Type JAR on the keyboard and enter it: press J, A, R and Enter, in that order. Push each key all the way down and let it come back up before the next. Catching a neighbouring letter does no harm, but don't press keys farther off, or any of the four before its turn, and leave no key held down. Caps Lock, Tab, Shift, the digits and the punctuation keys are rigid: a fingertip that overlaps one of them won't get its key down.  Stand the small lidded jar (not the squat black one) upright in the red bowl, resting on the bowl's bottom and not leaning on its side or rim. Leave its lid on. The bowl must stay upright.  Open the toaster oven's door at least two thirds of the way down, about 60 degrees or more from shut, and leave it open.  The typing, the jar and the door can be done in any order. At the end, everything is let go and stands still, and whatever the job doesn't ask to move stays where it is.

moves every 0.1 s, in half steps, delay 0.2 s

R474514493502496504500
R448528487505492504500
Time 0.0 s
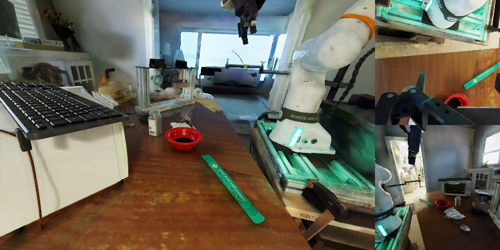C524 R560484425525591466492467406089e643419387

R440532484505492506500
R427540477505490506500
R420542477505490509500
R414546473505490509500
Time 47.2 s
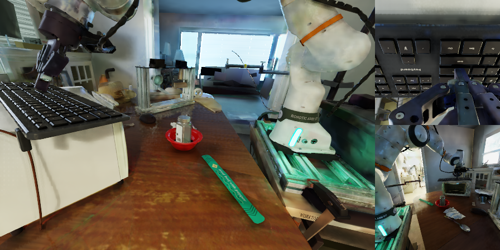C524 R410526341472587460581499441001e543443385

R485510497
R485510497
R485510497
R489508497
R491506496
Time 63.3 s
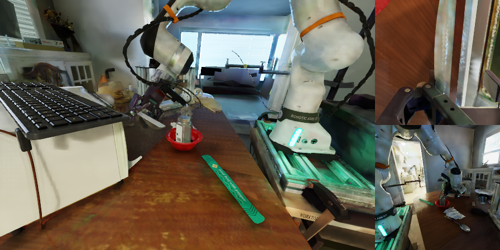C524 R452567383457580458443440444065e554431398

R497522499
R503516505
R508512511
R514510518
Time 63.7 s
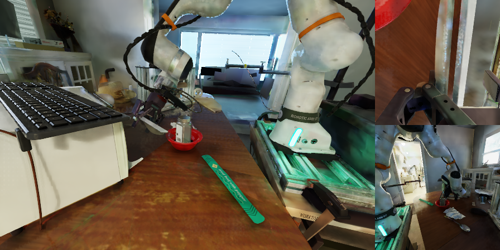C524 R454572384457580458443440444065e552433399

R516508518
R521506518
R519494515
R517482511495502503500
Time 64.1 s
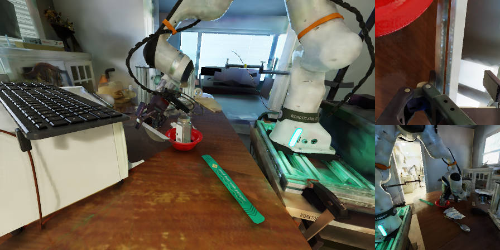C524 R457575388457580459443440444065e552434401

R523454513495502503500
R532430517
R532396513
R531372508
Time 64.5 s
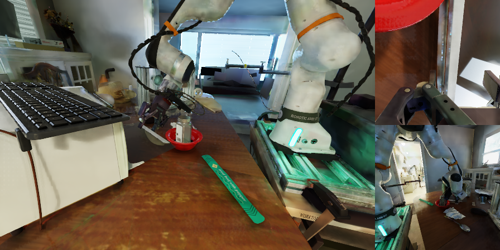C524 R457574390456580459443440444065e553433402

R530360500
R529360494495502496500
R530400493495502496500
R529440491495504496500
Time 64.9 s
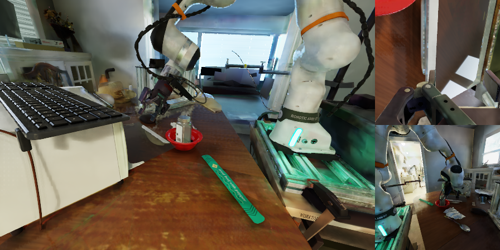C524 R458559392454579459445439443065e562425400

R529474491495502494500
R525494491495502494500
R521498493495502494500
R517496493495502496500
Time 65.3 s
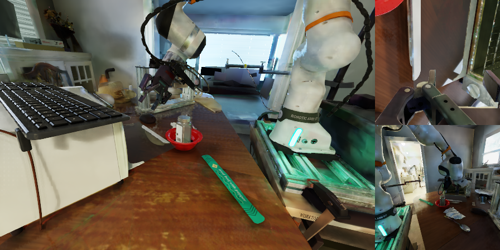C524 R459549392454579459445439444065e570420398

R512492493
R507490496
R504490498
R502494499
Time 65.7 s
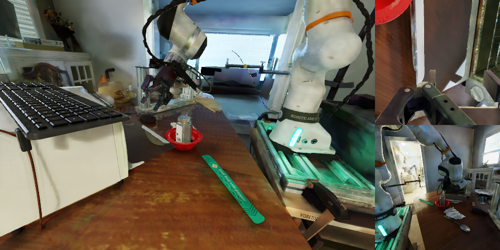C524 R461550392455579458443439445065e570420397

hold
hold
R498504501
R498504501
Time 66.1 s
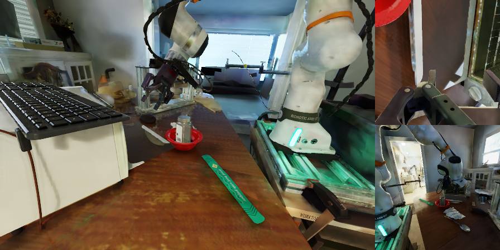C524 R462548391455579458443438446065e572419397

R498504501
R498504501
R498504501
R498502501
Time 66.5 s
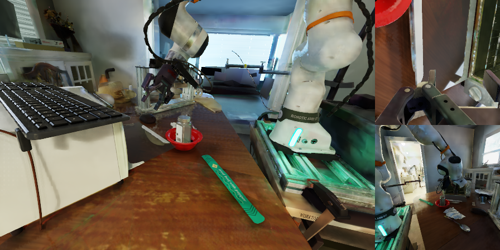C524 R462548391455579458443438446065e572419397

R498502501
R498502501
R498502501
R498502501
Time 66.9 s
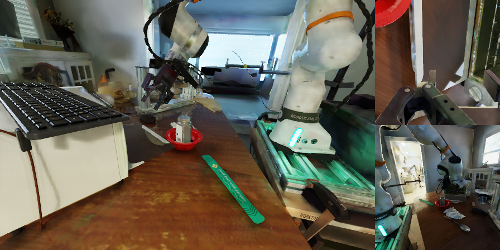C524 R462549391455579458443438446065e572419397

R498502501
R498502501
R498502501
hold
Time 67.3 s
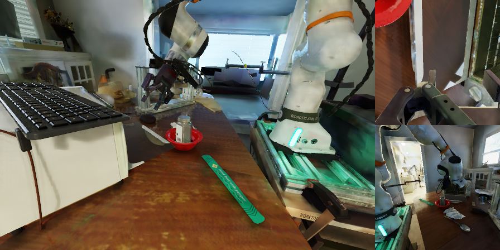C524 R462549391455579458443439446065e572419397

done
